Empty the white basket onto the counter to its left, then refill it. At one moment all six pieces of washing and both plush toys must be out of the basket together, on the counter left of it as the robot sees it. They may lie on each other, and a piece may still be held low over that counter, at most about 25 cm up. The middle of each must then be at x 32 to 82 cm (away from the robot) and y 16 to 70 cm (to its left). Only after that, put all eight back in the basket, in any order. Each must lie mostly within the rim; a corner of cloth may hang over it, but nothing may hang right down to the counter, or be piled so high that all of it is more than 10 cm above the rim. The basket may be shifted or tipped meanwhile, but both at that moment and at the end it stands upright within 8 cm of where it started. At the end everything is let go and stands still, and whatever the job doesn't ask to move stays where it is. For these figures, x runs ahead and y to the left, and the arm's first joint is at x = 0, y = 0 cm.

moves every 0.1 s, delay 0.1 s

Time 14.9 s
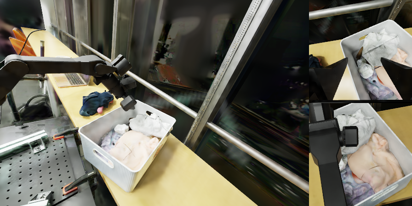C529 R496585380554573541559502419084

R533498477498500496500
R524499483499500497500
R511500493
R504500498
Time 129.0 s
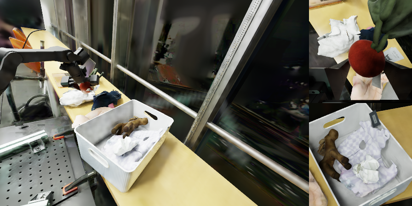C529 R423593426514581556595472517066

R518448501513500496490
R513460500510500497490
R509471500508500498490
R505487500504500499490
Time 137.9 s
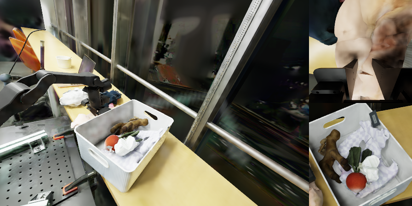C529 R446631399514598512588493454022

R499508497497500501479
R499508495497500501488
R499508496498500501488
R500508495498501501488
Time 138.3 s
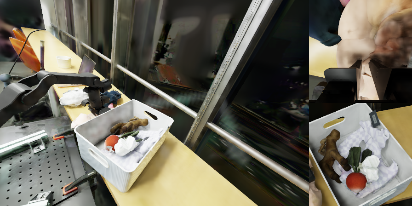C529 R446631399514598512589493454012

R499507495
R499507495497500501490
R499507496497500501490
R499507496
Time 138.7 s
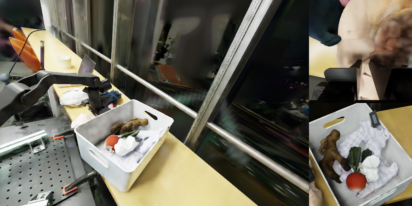C529 R446631399514598512589493454012

R499508495
R499507496
R498507496
R500507495
R499507496
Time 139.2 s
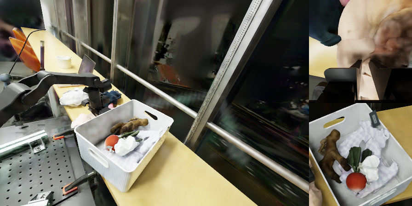C529 R446631399513598512589493454012

R499507496
R499507496
R499507496
R500507495
R499507496
R499506496
R499507496
R499501496498500501490
R499492497500500500490
R499488498501500499490
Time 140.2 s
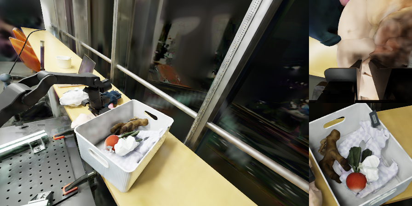C529 R446631399513598511589493454012

R500485499
R500482500502500499490
R501480501503500498490
R501481501504500498490
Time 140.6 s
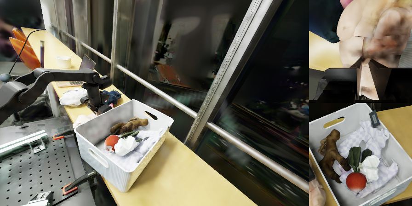C529 R446624398515598512588493454012

R501478502505500497490
R501465502509500495490
R503455502512500494490
R503446503514500493490
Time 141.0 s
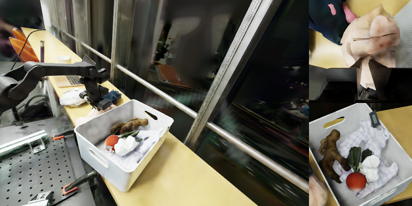C529 R447611399520595523588493453012

R503444503514500492490
R503443502515500491490
R503443502515500492490
R502443503515500492490
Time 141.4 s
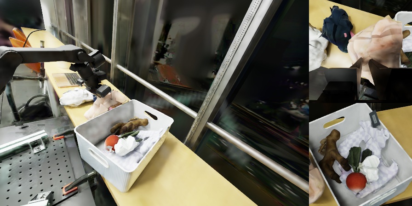C529 R448589402530586542587493451012

R503444502514500492490
R503445502514500492490
R502446502514500492490
R501460502510500494490
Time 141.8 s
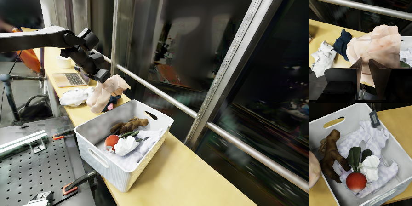C529 R450567403539573557586493450012

R502472501507500496490
R501486501503500498490
R500495500
R500498500
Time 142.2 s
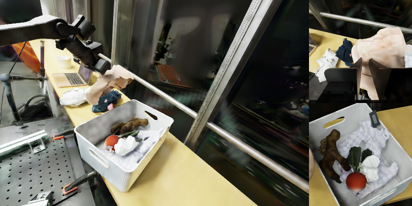C529 R450560404541568561586493449012

hold
hold
hold
hold
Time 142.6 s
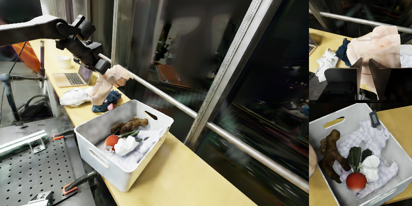C529 R450560404541568561586493449012

hold
hold
hold
hold
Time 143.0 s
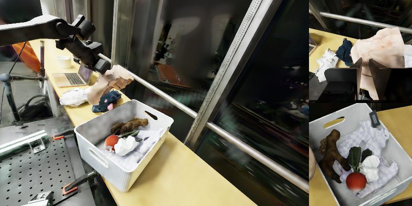C529 R451560404541568561586493449012

hold
hold
hold
hold
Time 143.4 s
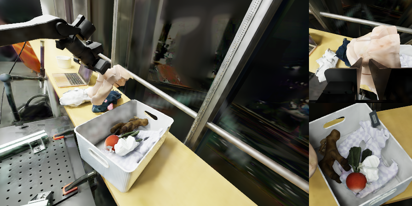C529 R451560404541568561586493449012

hold
hold
hold
hold
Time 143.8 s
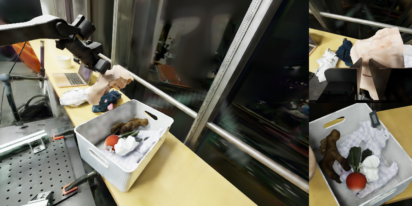C529 R450560404541568561586493449012

hold
hold
hold
hold
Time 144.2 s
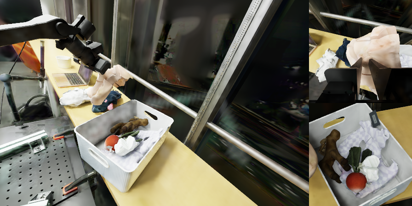C529 R450560404541568561586493449012

hold
hold
hold
hold
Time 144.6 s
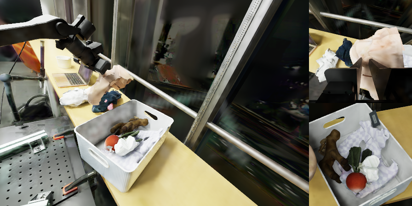C529 R450560404541568561586493449012

hold
hold
hold
hold
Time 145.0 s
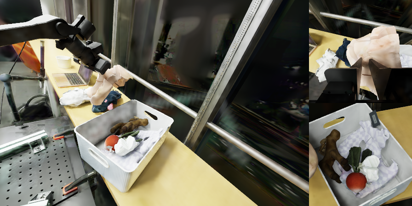C529 R450560404541568561586493449012

hold
hold
hold
hold
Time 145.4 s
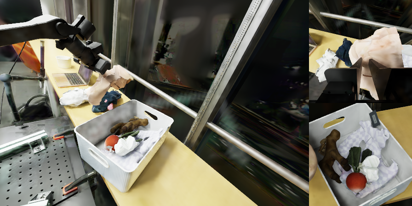C529 R450560404541568561586493449012

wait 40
R505490496503501498490
R510480492505501496490
R526484477502502494490
R537494465497503494490
R545501458494504494490
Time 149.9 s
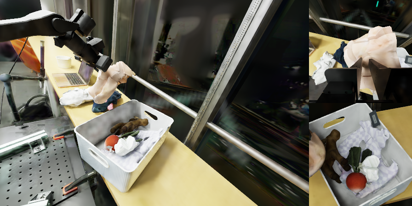C529 R460554396548563561584488447012

R545501457493505494490
R545501457493505494490
R546501457493504494490
R545502458494504495490
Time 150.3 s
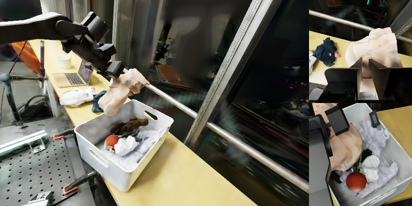C529 R478554378557564552579476443011

R545503458494504495490
R540516462491503499490
R535527466490503503490
R522541477489502508490
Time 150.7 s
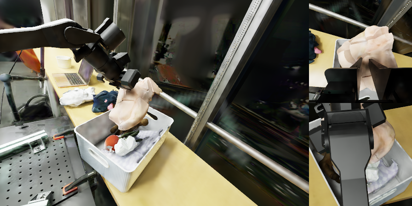C529 R495559361560568542576469443011

R512549485489501512490
R502553494490500514490
R498554497490499515490
R498550499491500513490
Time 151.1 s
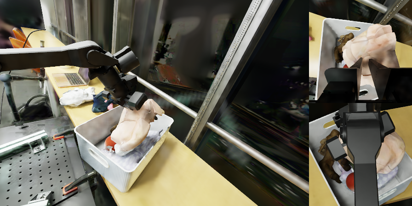C529 R497580357547583531580475446011

R498545500492500512490
R499539500494500509490
R501533501495500507490
R501529502497499505490
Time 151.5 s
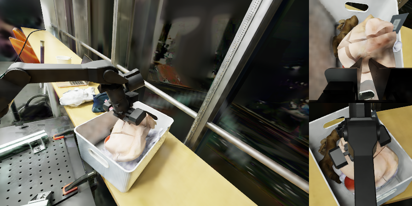C529 R496596356535591523583481448011

R502527502497500504490
R501515501498500502540
R500506501499500501540
R499500501500499501538
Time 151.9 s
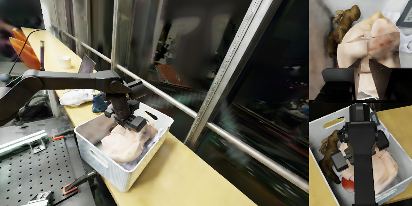C529 R497602356532592520584482448038

R499501500500500501517
R499502501
R499502500
hold
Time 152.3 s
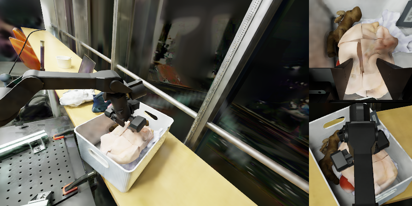C529 R496603356532593520584483448055

hold
hold
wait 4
R497489499501499498500
R494478497502500497500
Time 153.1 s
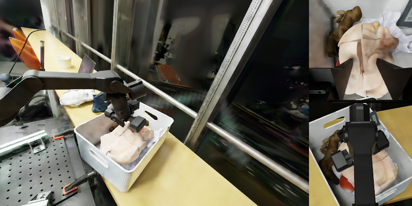C529 R496602356532593521584483448055

R492465494503500495500
R490459493504500495500
R486458498505500494500
R483460504505499495500
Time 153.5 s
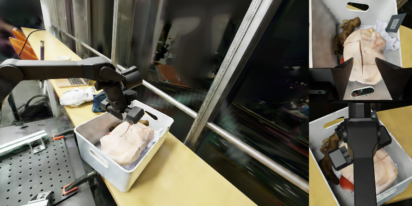C529 R492587355538589525583480448055

R476477524506497497529
R470492541508496498529
R465505553508495500516
R464508556508494501500
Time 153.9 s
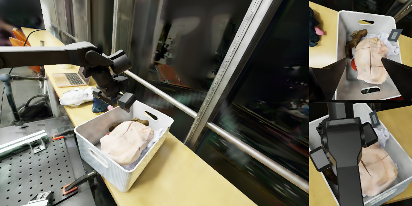C529 R481582370539585536585482450086

R464508557509494501500
R464509557509495500500
R464510557509495500500
R464510557508495500500
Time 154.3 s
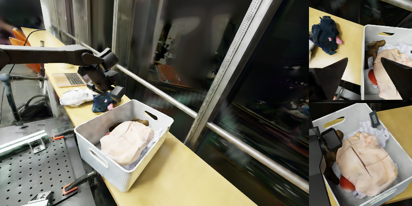C529 R466586394535580549589488456084

R465513557508494501500
R465514557508494501500
R465515557508495501500
R465516556508495501500
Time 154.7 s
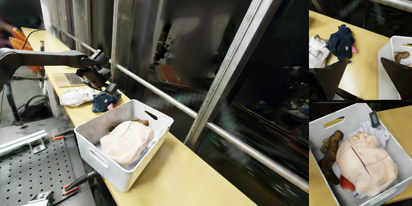C529 R452593417529575559592494462084

R466516553508495501500
R469515550508495500500
R477512538506496500500
R485509527504498500500
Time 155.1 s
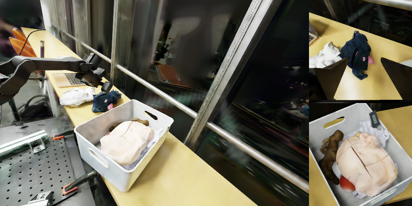C529 R439600437524569568595498469084

R494503513
R499499504
hold
R501498500
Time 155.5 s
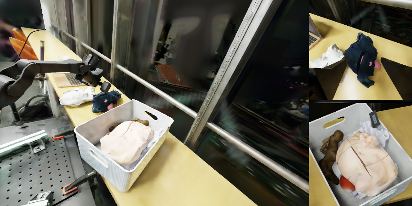C529 R437601440524568569595498469084

hold
hold
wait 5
R502508507502500499500
R505515514504500499500
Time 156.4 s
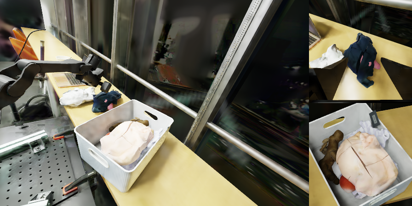C529 R438601441525567570595498469084

R506526522506500498500
R507533527506500498500
R506534522504500499500
R504529514
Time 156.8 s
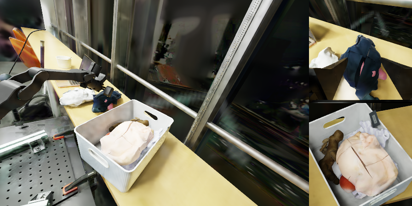C529 R440613450526561575595498469084

R502526508
R501525504
R500527502498500500500
R500527501497500501500
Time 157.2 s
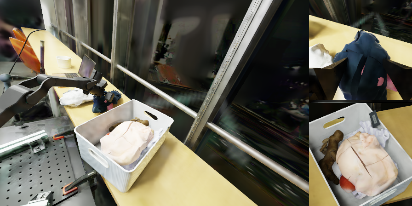C529 R441622453526561575595498468084

R500526500497500501500
R500524500497500501500
R499520499497500501460
R500516497497500501460
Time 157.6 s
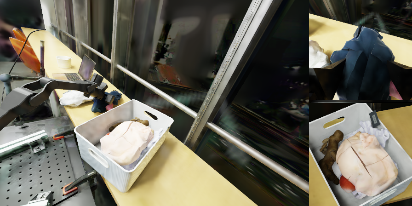C529 R441625454526560576595498469071

R499515496496500501460
R499513497497500501460
R500514497497500501465
R499512497497500500471
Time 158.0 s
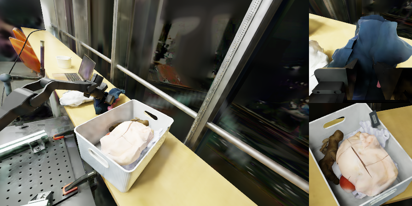C529 R441624455526559576595499468012

R500515496496500501489
R500518495496500501493
R500518495496500501493
R499518495496500501495
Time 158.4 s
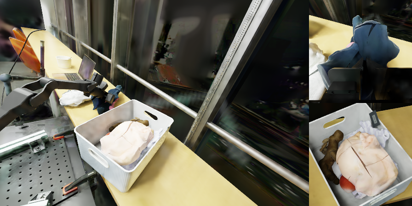C529 R442623455526559576595498469002

R498517496497500501500
R498517496496500501500
R499517496496500501500
R499516496496500501499
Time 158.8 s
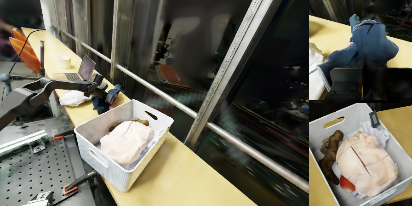C529 R442624455526559576595498468002

R499516495496500501499
R499516496497500501499
R498517496497500501499
R498517496496500501499
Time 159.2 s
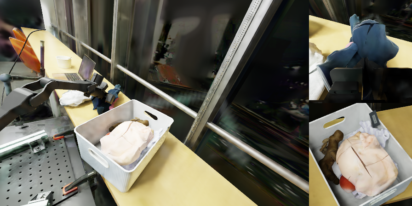C529 R442624455527559577595498468002

R499517496496500502499
R500516495496500502499
R498516496496500501499
R499518496496500501499
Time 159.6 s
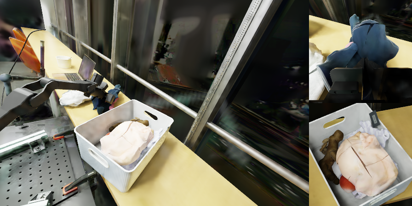C529 R442624455527559576595498468002

R498516496497500501499
R498516496497500501499
R498516496496500501499
R498517496496500501499
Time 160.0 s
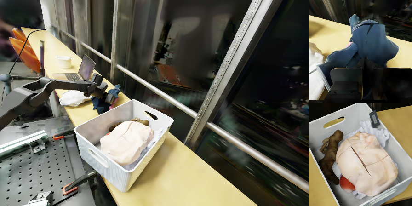C529 R442624455527559576595498468002

R499516496496500501499
R498509496497500501499
R498502497498500501499
R498497497499500500499
